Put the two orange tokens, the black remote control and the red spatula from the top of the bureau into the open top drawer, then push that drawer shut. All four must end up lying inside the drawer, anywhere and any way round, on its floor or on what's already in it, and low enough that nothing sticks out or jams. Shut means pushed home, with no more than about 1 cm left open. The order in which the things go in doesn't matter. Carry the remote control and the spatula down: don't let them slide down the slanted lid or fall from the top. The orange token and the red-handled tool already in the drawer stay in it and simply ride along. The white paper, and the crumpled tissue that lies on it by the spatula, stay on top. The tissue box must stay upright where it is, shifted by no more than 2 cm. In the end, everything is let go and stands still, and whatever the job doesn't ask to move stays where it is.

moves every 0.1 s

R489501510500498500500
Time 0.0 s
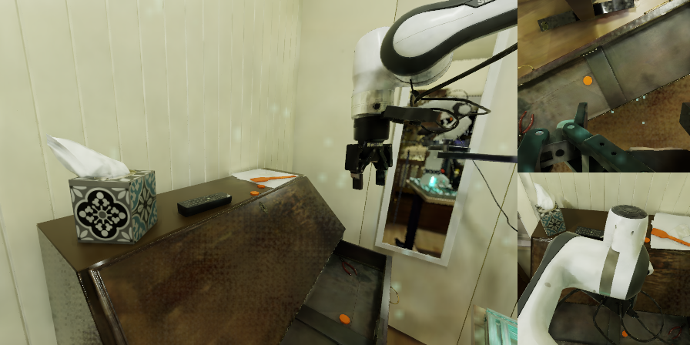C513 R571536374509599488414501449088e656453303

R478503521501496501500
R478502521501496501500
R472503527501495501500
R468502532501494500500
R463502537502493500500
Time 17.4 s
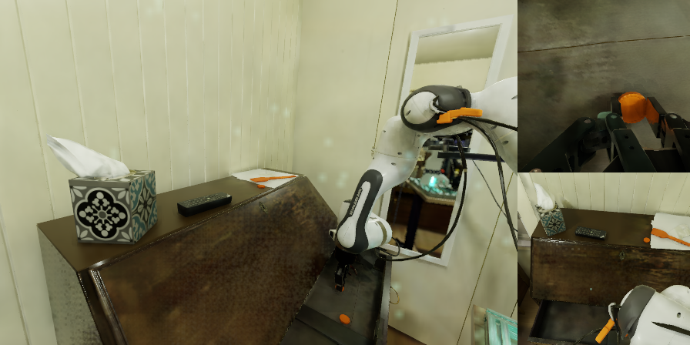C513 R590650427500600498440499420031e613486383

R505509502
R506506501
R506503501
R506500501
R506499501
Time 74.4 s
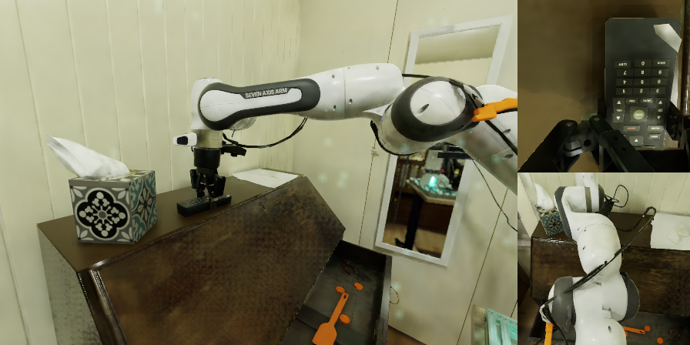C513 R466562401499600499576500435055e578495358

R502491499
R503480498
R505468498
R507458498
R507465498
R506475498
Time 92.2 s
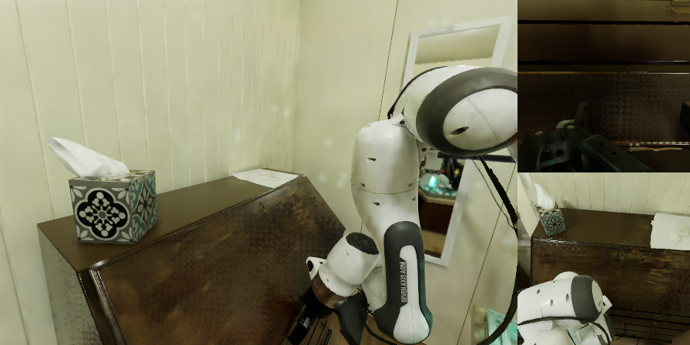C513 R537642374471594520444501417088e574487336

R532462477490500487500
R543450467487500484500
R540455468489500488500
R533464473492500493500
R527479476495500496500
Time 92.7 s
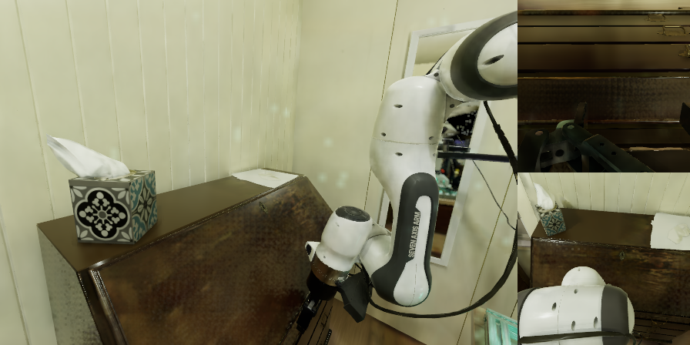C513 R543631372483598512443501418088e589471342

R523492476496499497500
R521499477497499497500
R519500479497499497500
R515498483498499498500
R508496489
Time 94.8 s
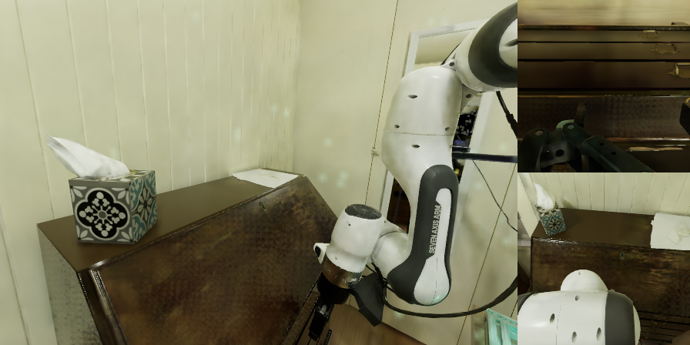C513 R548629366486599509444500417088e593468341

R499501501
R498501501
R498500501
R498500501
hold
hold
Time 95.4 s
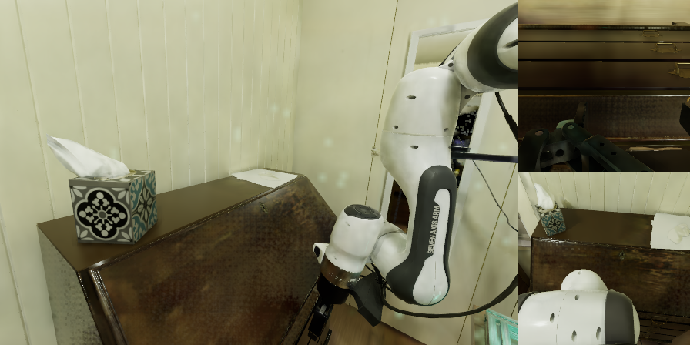C513 R548629366486599509444500417088e593468341

done
